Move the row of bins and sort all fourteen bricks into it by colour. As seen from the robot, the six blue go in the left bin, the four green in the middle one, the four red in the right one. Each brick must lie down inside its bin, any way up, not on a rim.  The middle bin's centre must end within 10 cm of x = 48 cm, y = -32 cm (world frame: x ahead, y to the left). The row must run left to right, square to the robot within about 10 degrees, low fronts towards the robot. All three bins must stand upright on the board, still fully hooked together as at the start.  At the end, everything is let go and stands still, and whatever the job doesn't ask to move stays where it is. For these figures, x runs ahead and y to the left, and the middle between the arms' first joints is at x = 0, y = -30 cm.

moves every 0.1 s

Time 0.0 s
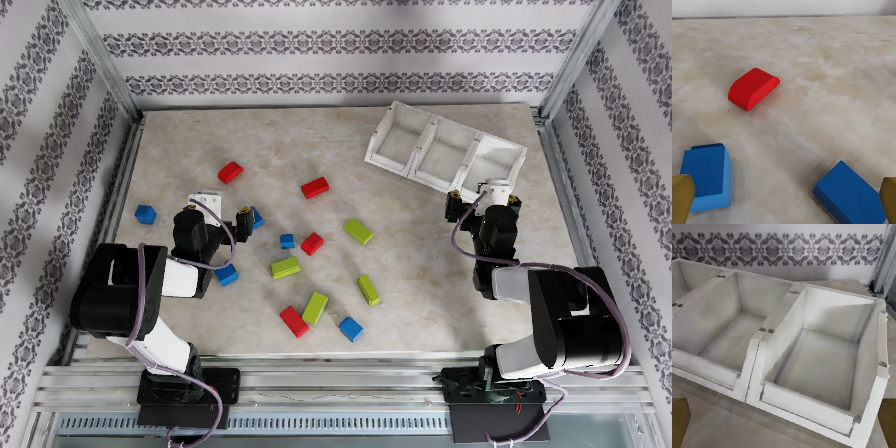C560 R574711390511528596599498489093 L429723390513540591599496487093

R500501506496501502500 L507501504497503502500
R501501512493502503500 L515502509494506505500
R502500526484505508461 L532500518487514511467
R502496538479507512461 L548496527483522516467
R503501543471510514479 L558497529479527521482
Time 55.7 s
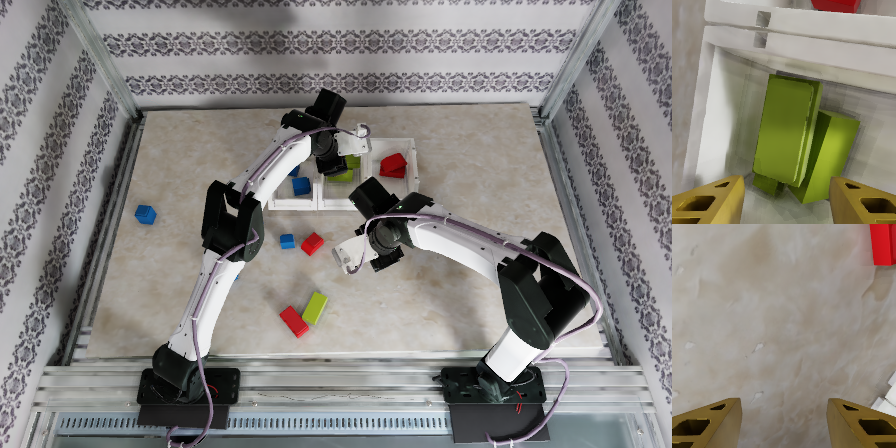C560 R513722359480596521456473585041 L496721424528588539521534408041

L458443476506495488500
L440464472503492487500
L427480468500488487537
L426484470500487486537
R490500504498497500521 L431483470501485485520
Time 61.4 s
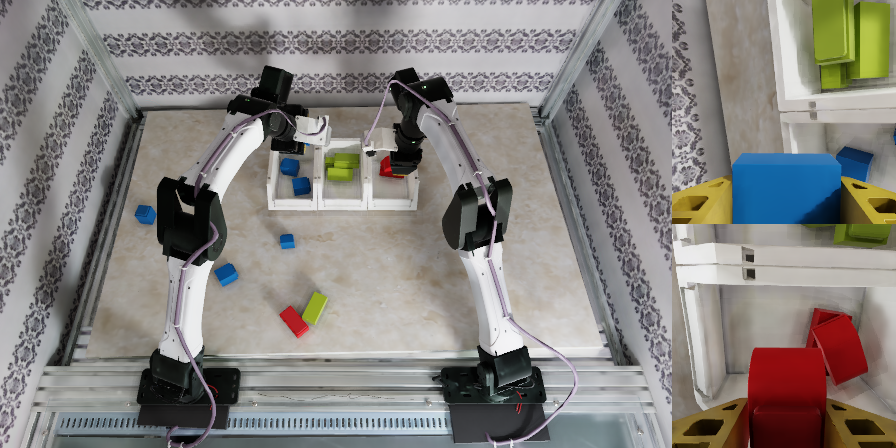C560 R530714412487598512498487599031 L477705429534581548488554417046

R510500502500506496490 L494526495495504511490
R509499503501505496490 L496524496495502509490
R509499504501504496490 L497523498496501508490
R509502504501504496490 L498522499496501508490
R507503503501503497490 L499520499496501506490
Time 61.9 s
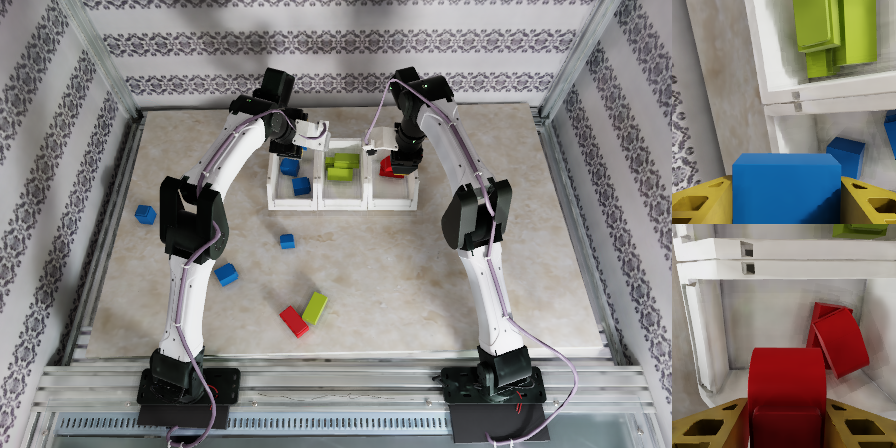C560 R531713412489599512501488599031 L475709428529585544483550415046

R505503502501502498490 L500514498497501504490
R503502502 L500505498
R501497504
R499494504503500501490 L501497501
R498494504503500501490 L501497501
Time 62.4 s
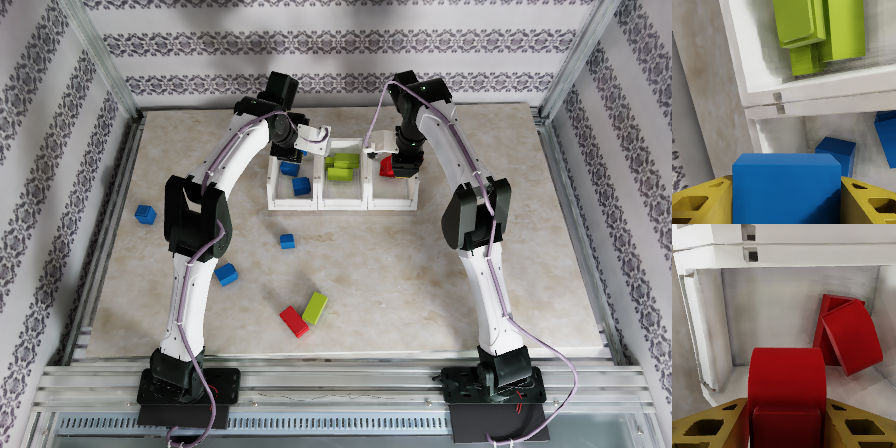C560 R532715411492599510502490599031 L475712427527587542480548414046

R498494503 L501498501
R499495502
R499495501
R500495500
R500495500
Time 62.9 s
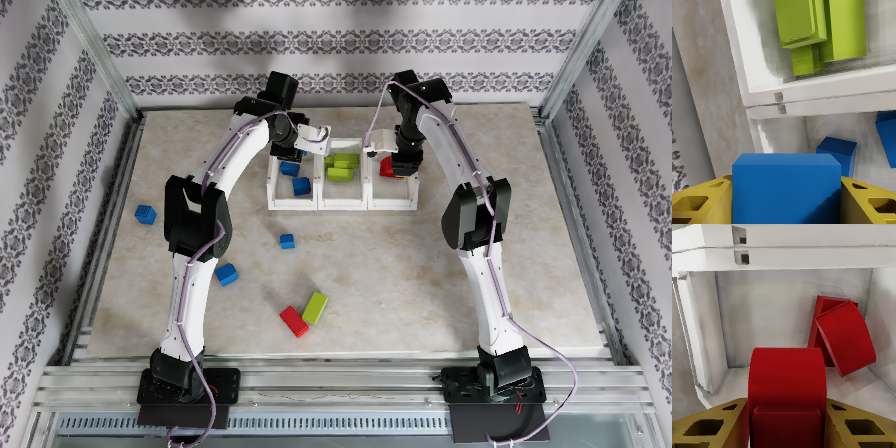C560 R532715412491599512502488599031 L475712427527587542480548414046

R500496499
R500496499
R500496499
R500495499
R500496499
R500497500
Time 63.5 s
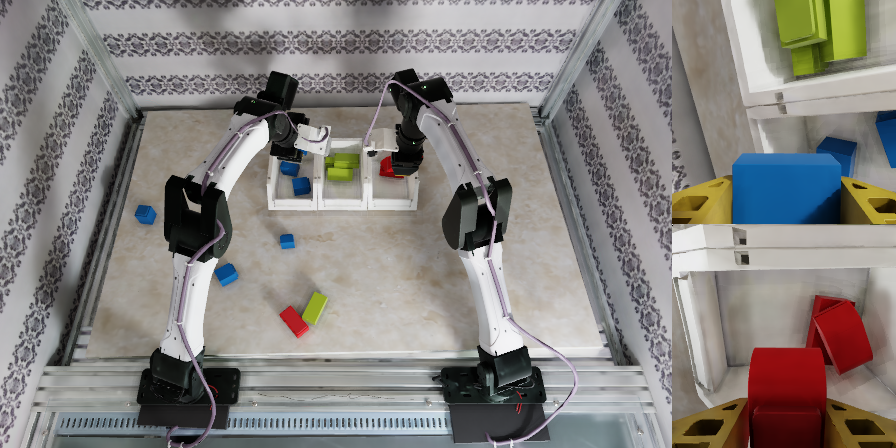C560 R532714412491599513502488599031 L475712427527587542480548414046

hold
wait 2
R500511502498500502490 L500517500500499503490
R501522503496499504490 L500534500500497507490
R501535502493499503490 L499549499497497508490
R501547500490499502490 L497558497495496509490
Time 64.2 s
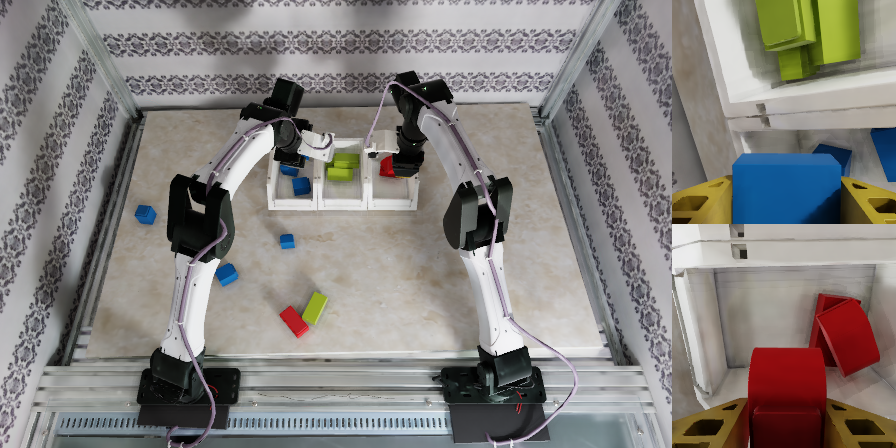C560 R533716412491599511503489599031 L476716427524587542479547414046

R499550499489499501490 L494551499495496507490
R497558496487498500490 L492541499495496506490
R497556494487498500490 L492523500497496504490
R498545495490498501490 L493511501498496502490
R496532494492498501490 L494506501499497502490
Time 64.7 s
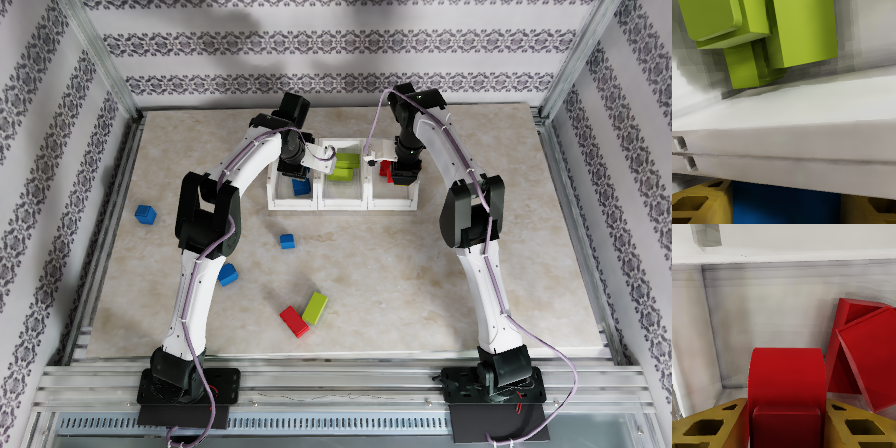C560 R533726413492600505504495600031 L476728426519591538477541412046

R494528493492497501490 L494506501499497502490
R495531491491497501490 L494506501499497502514
R496533491491497501490 L494506501499497502511
R497528491491498501514 L494506501499497502510
R496524491492498501509 L494506500499497502500
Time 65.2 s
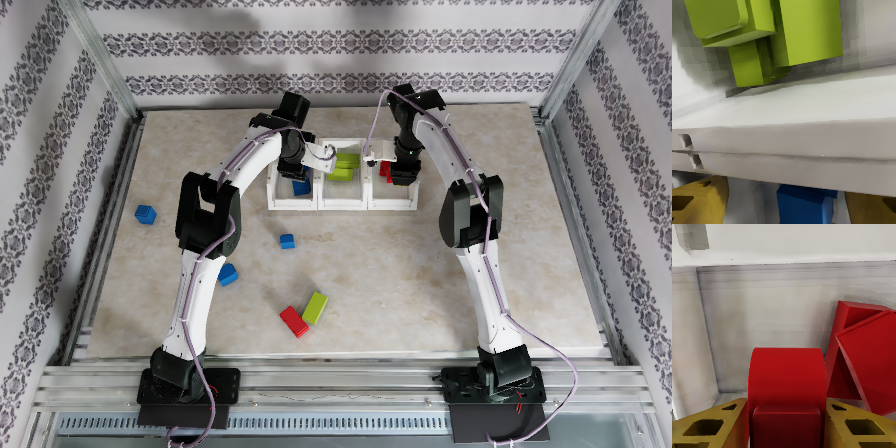C560 R533727413492600505504495600031 L476728427519590538477542412057

R496513493495498502508 L494506500499497501500
R496501494498498503500 L495506499
R495476495503497504500 L496506499
R492450497509496506500 L497506498
R483443488511492507500 L498505498
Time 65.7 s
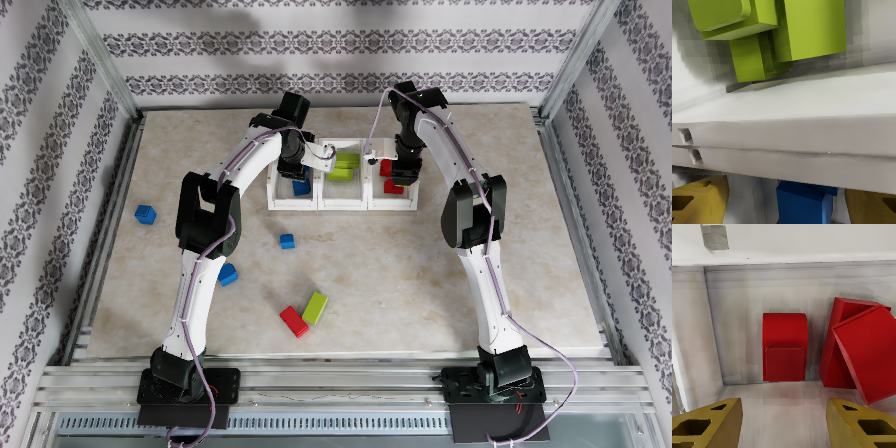C560 R533725413491599506504494600040 L475728427518591539479542412057

R475451476509488507500 L498505498
R462480452504480506500 L499505498
R450506438500473505500 L499504498
R444520430499469505500 L500492500501501500500
R441519433500466506500 L501480502504501499500
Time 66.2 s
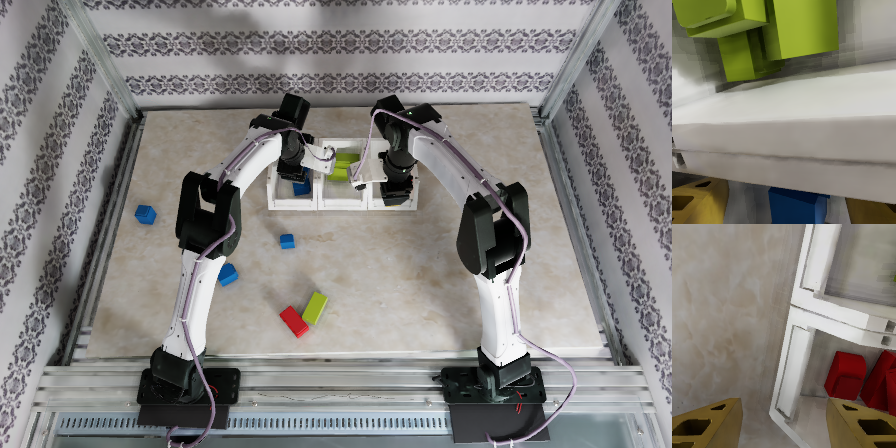C560 R521714389486599507479491597040 L475729426517591538479541411057

R441514436502465507515 L502460501507500497500
R443511435502465507515 L502440499510500496500
R445511431501464507509 L499441484507497495500
R446513428499463506500 L497444469503493494500
R447514427498462506500 L494457447496489495500
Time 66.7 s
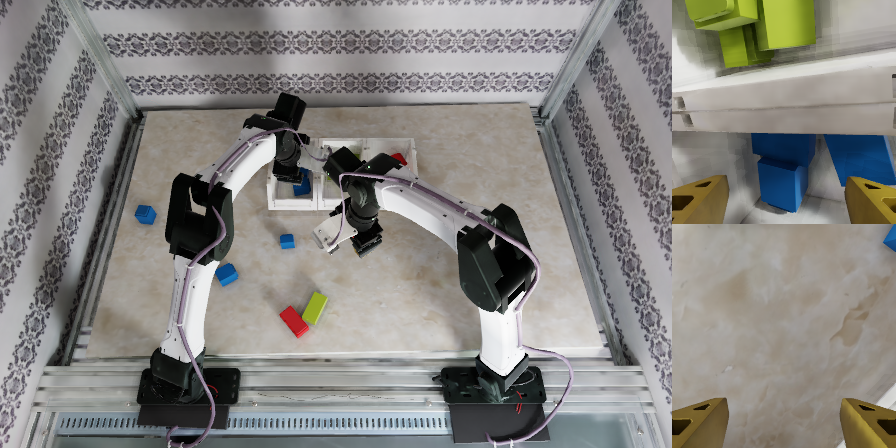C560 R500718362481598500440488579054 L472724420517591537484540410057

R448515426497462505500 L495472434491486495500
R453514428497464505500 L495484421486484497500
R456513432497467505500 L493490416484483498500
R469511448497474504500 L492489421485483500500
R479511462496481503500 L490489425486483501500
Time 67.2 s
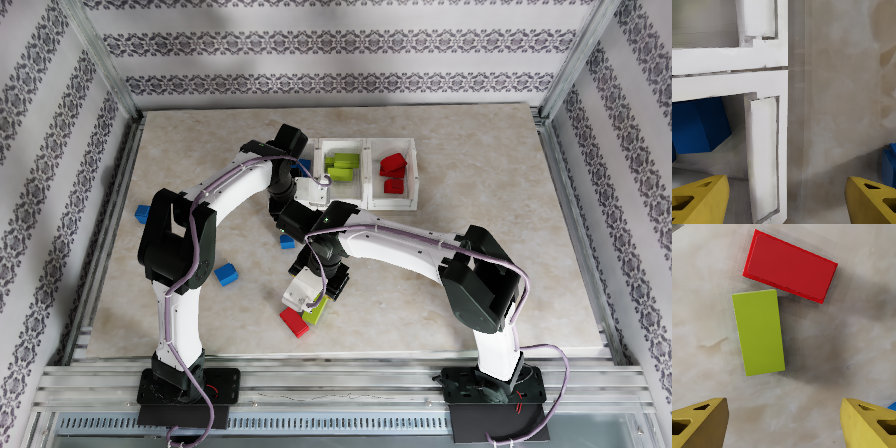C560 R482721337478597492414485548054 L470726391511597520501520402057

R490511478496488501500 L492486444490486501500
R496511488496493500500 L493485458493490500500
R499512492496495499500 L495483476497493500500
R499512492496496499500 L496482486499496499500
R499512492496496499500 L497481491
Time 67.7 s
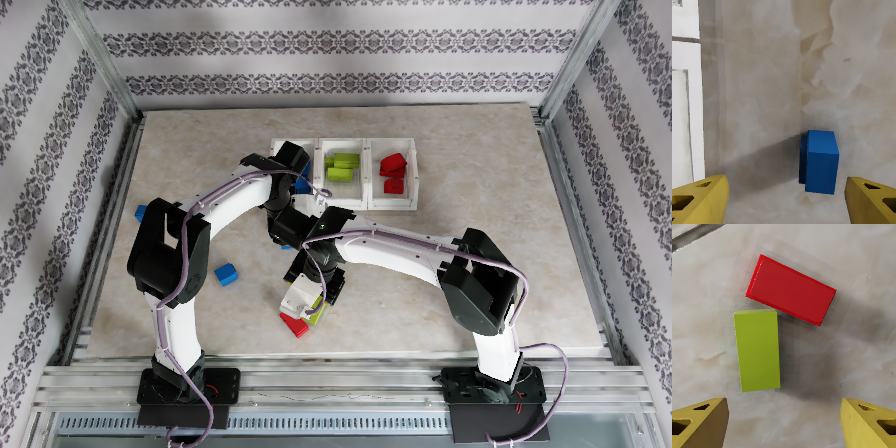C560 R481721335478597491412484544054 L468727380508599513511512401057

R500512492496497499500 L498480491
R500512492496497499500 L498480491
R501511493496498498500 L498481491
R501509495497499498500 L499482493
R500507497 L499489495
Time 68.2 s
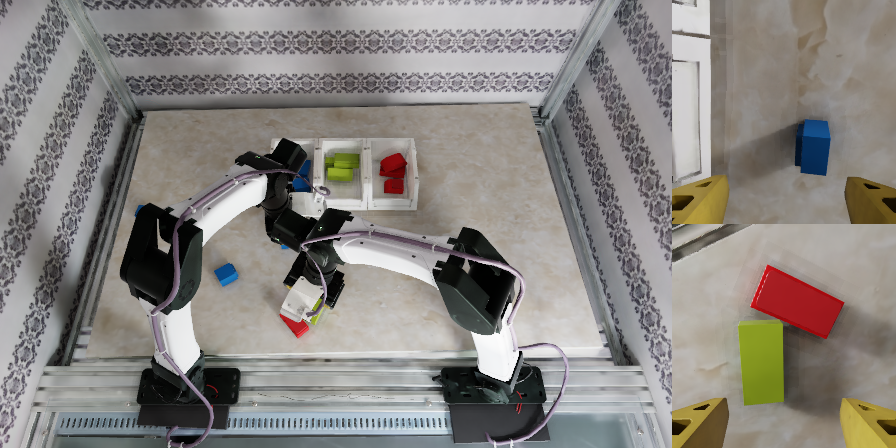C560 R480723334478597488411485542054 L467723378509599515512513402057

R500503499 L500497496
L501501498
L501502500
hold
L501501501
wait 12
L500514499497500502500
L499528497493500504500
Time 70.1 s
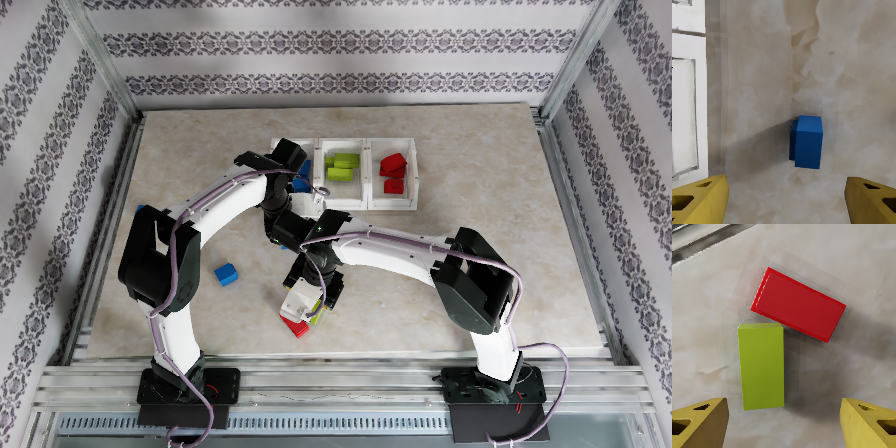C560 R480724333478597487410485542054 L467722377509599514512513402057

L497541495489500506500
L496549492487500507500
L496539493490500506500
L497527495493500504500
L498519496495500503500
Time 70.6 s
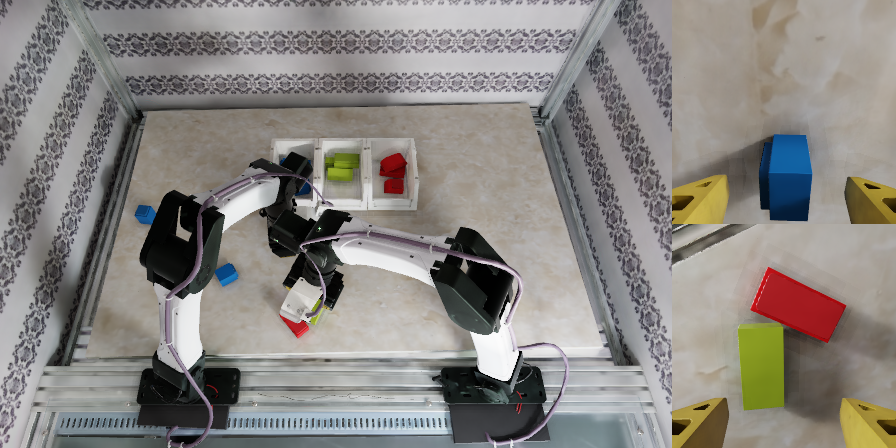C560 R480724333478597487410485542054 L466736375501600501512501401057

L498518497496500503500
L498519496495500503500
L498519496495500503500
L499511498497500502460
L500503501500500500460
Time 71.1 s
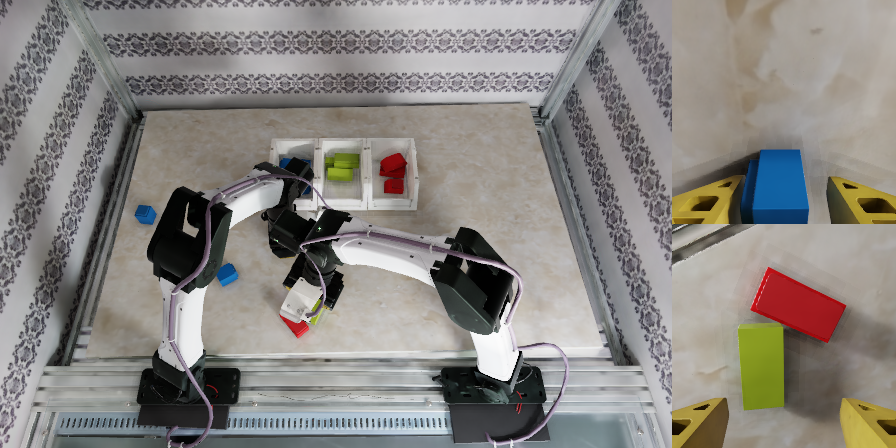C560 R480724333478597487410485542054 L465740373499600496512496401031

L501496503502500499462
L502492504503500499478
L503481507506498497478
L505469510509496496478
L505459517512484494490
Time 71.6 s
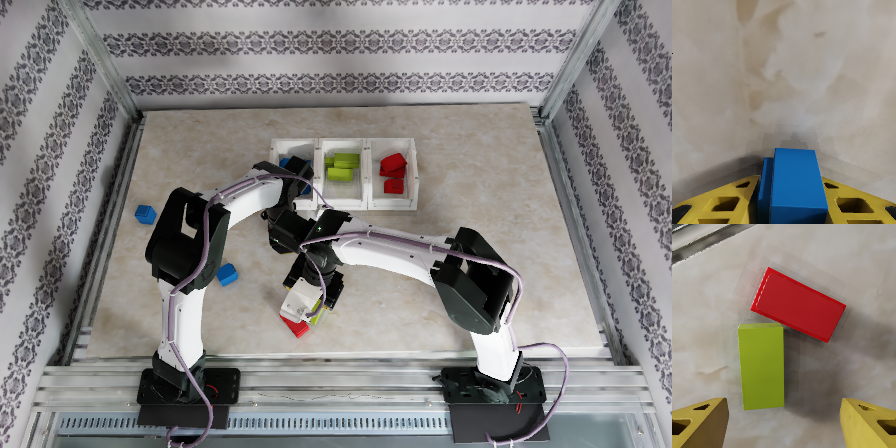C560 R480724333478597487410485542054 L465739374500600497512497401023

L505452523514472494490
L503459529511458494490
L499468531508448495490
L495476529505442496490
L489483527502438497490
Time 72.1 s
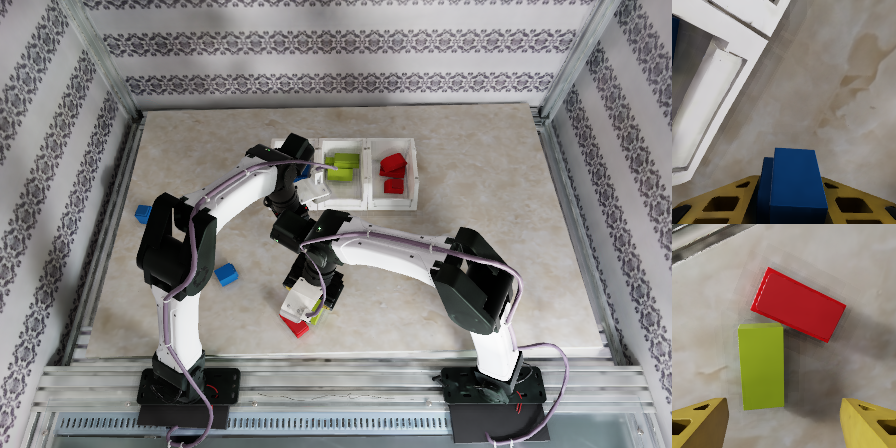C560 R480724333478597487410485542054 L470726383507599512552506415023

L486489527501435497490
L485495527500434497490
L484498526500434497490
L484497527500434496490
L484495529501434496490
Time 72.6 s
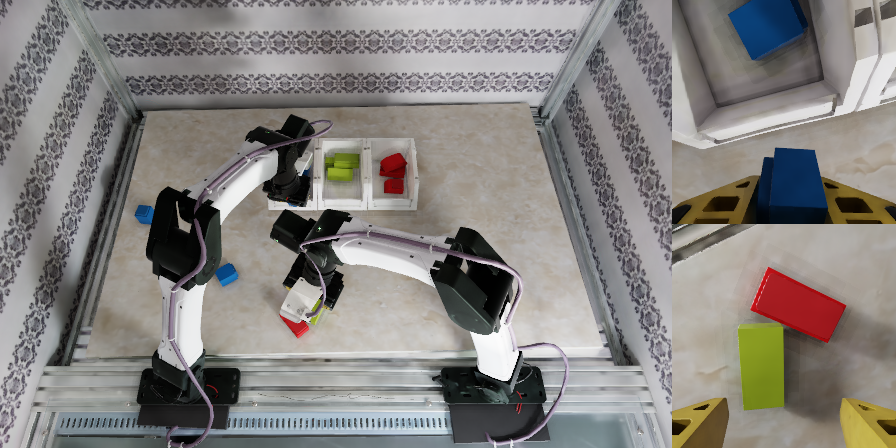C560 R480724333478597487410485542054 L469721393505598518598499480023

L484494529502435495490
L483494528503435495490
L483495526503435494490
L483495527503435494490
L482496528503435493490
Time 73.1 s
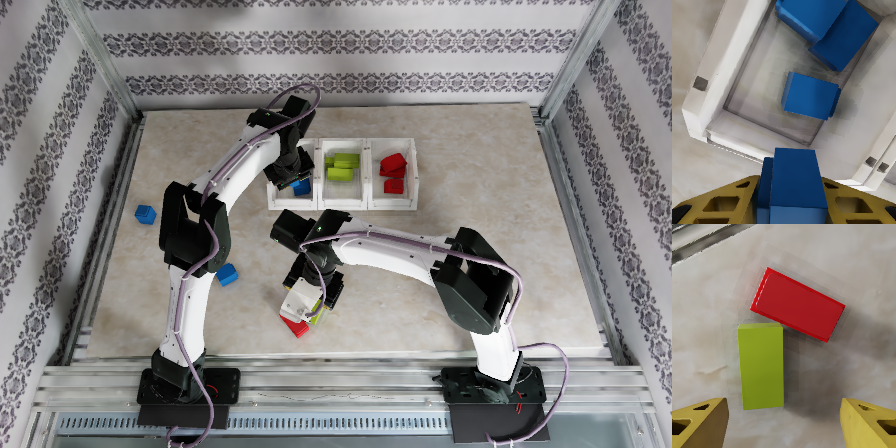C560 R480724333478597487410485542054 L468717403502597523585486550023

L481497528504435493490
L480497526504435493490
L480498525504436493490
L480498524504438492490
L480501517503448494490
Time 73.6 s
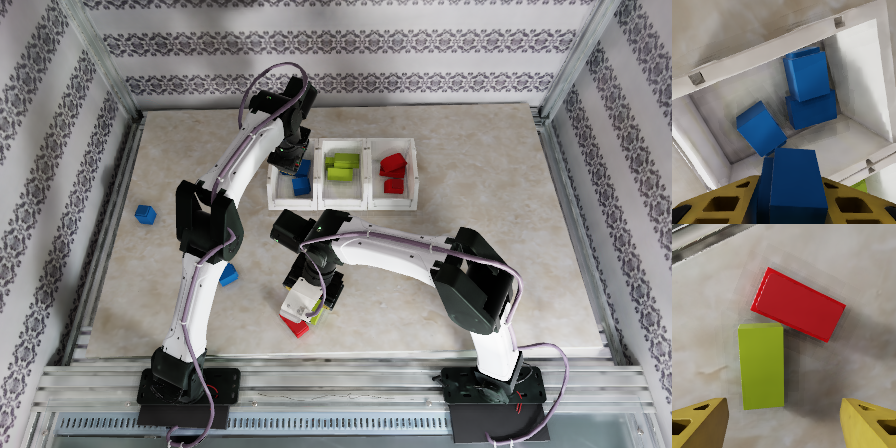C560 R480724333478597487410485542054 L469713413499596529529472592023

L478504511501458497490
L479506505499472501490
L481507503499482503490
L482509501498489505490
L482509501498493506490
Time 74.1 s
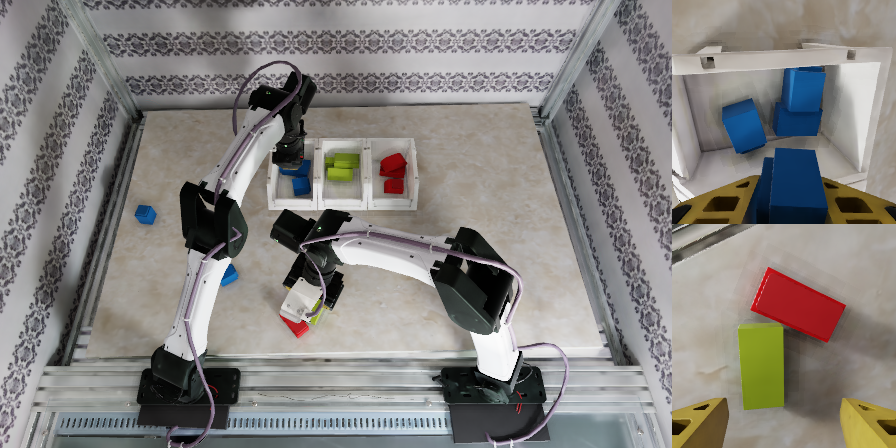C560 R480724333478597487410485542054 L468712415497596529503471596023

L483508501498494506490
L483508502499495506490
L486507502499496505490
L490505502499498504490
L495504500
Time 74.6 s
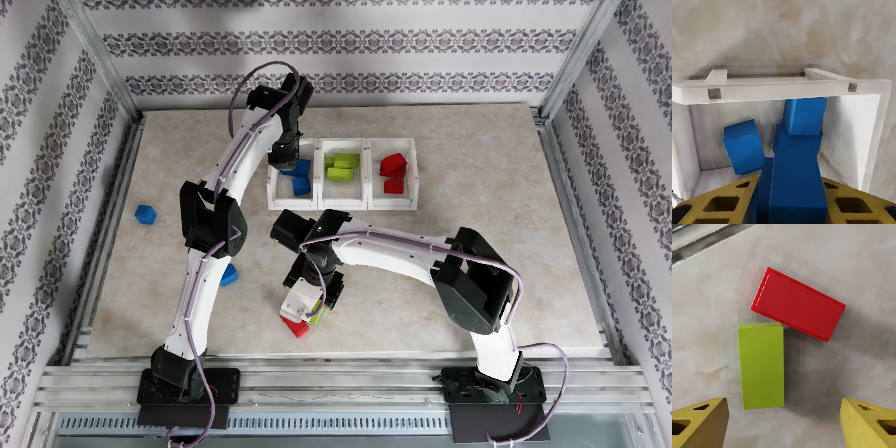C560 R480724333478597487410485542054 L464714415491596528499472596023

L499502500
hold
L502496500
L502497501
L502497500
L502498500
L502498500
L502498500
L502498500
L502498500
L502498500
L502498500
L502498500
L501498500
L501498500
L501498500
R502513498498499497500 L500509500499500500490
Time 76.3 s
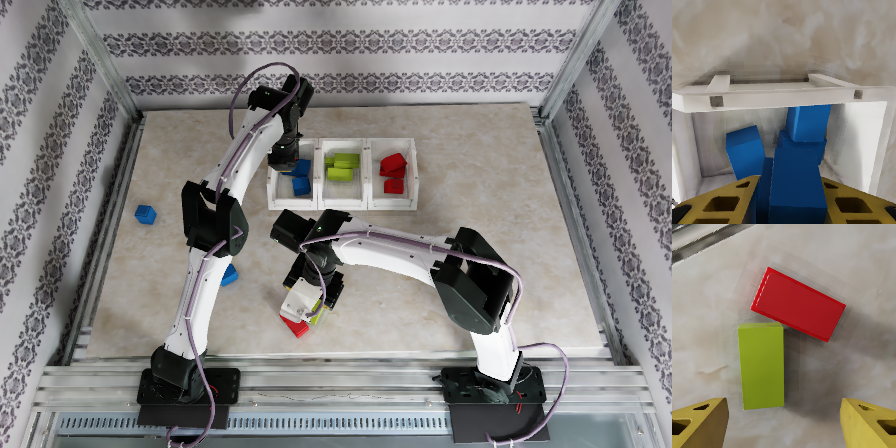C560 R480724333478597487410485542054 L463715415489596527500473596023

R503525497497499494500 L498520500496500501490
R506536496495499491500 L497536499493500502490
R507541496494499489500 L498548499491500503490
R506532496495499492500 L497560497488500504490
R505522497497499494500 L496566495486500505490
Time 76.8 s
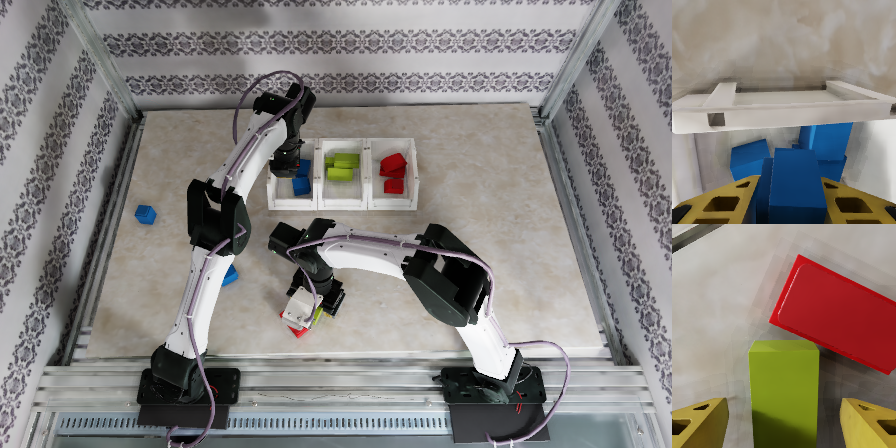C560 R482737332490598481410499543054 L463724415487597520500479598023

R504511497498499497500 L496555494489500504490
R503507498 L496539495492500503490
R503508498499499498500 L497523497495500501490
R504511497498499497500 L498518499497500501490
R505514497498499496500 L498518499496500501490
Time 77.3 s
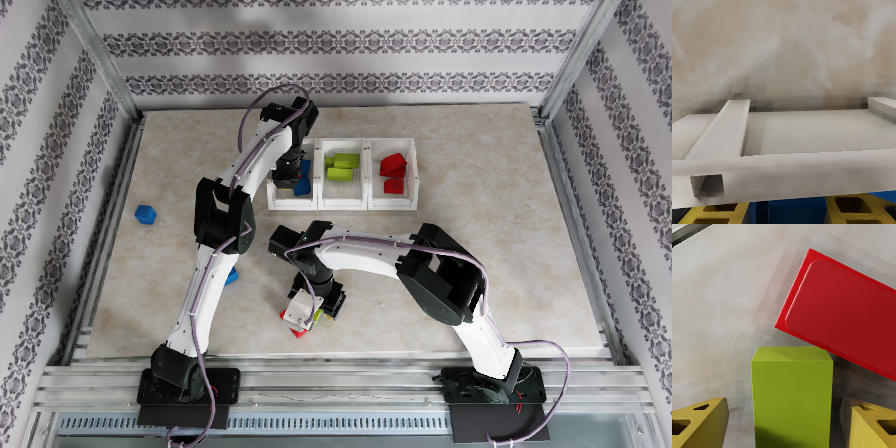C560 R483740332492598479410502543054 L463732413484598514501485599023

R505514497498499496500 L498519499496500501490
R502505498499499499467 L498518499496500501514
R501501499500499500467 L498515498497500501511
R501497499500499501460 L499500500500500500509
R500493499501499502469 L499488502502500499500
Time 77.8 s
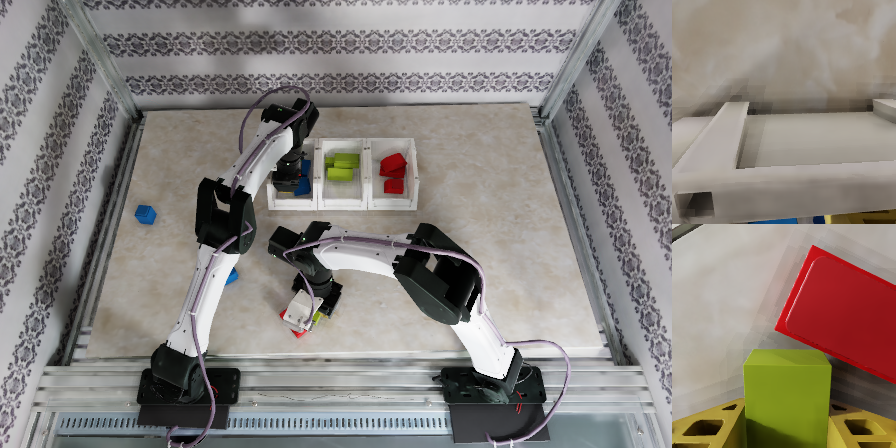C560 R483740332493597479410503543031 L463734413484598514501486599033

R497481503503500505469 L500460505508500496500
R495469507504501508469 L502433507514500494500
R496458524506509512490 L496421506516501493500
R497448539507516515490 L489418504516501494500
R503450564506527515490 L467445495511503497500
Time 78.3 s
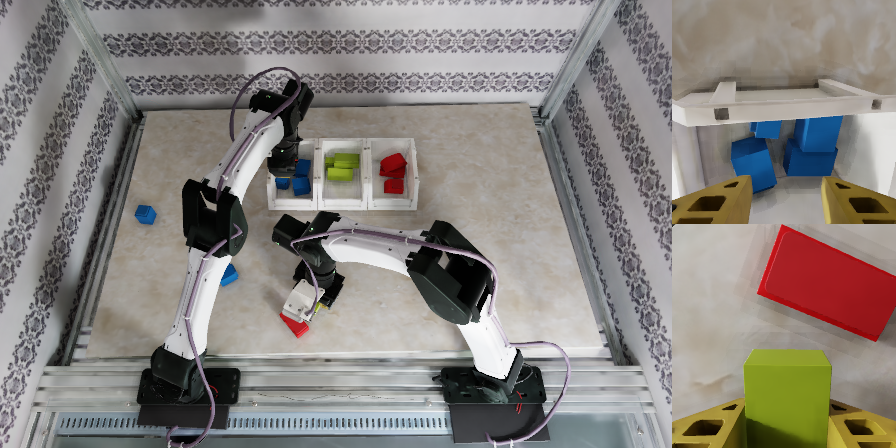C560 R483733338485598484413495549031 L462715414489596526500474596033

R507458581505536514490 L447477489505504501500
R509465587503539513490 L426500483500505504500
R509470587502540513490 L418501489501506504500
R507474586501538513490 L418497491503507504500
R507482584499537513490 L419492491504509504500
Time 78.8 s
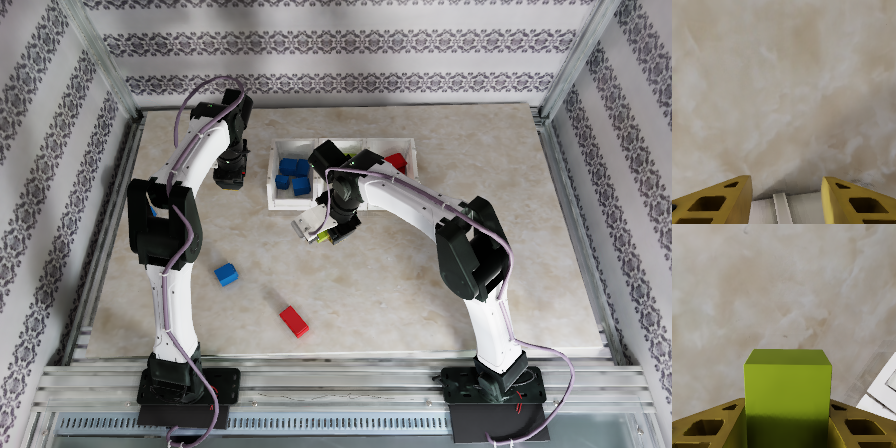C560 R489720371469595502444480581031 L433718405483597519502481598033

R509487583497536513490 L421491489503509504530
R509486583496535513490 L420493487502509504530
R508483578497531514490 L419496486501508504517
R507484572496528513490 L419499483500508504500
R506490549495521511490 L424498485500508504500
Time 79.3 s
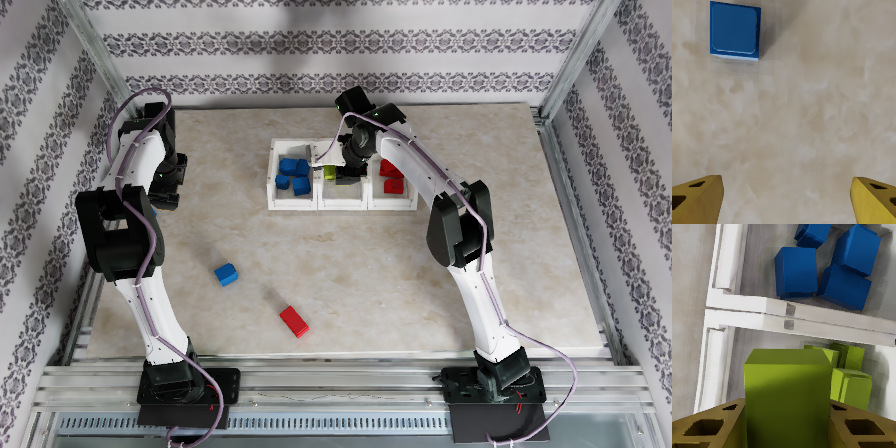C560 R495713410460589522490472596031 L395721396478597514505487599063

R504496530495516509490 L430497487500509503500
R502502507493509506490 L449494492501509503500
R498501500494504504490 L466494496502508502500
R494499500497502505490 L486495501502507501500
R494500499498501504490 L496495505503506500500
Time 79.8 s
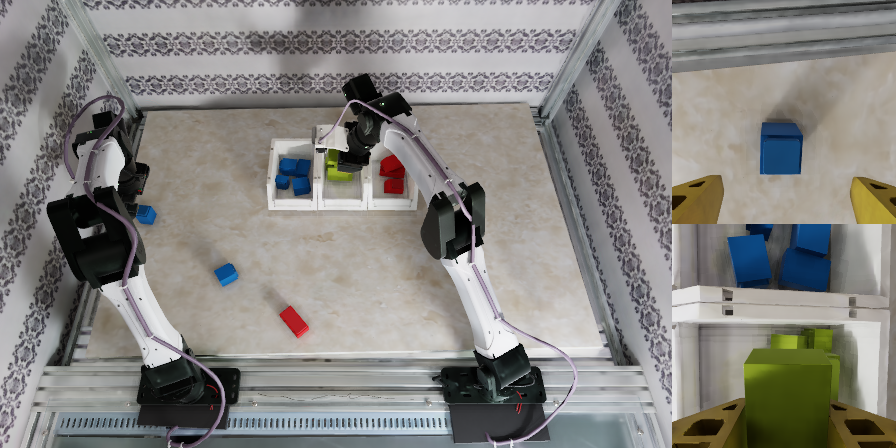C560 R497713415460589523501475597031 L376721391475596512510490599063

R495502498498501504490 L501495506504504499500
R494501498498500504490 L501495506504503499500
R495499500499500504490 L501495506504502499500
R495494502501500504490 L501495505504502500500
R496495503502500503490 L500495505503501500500
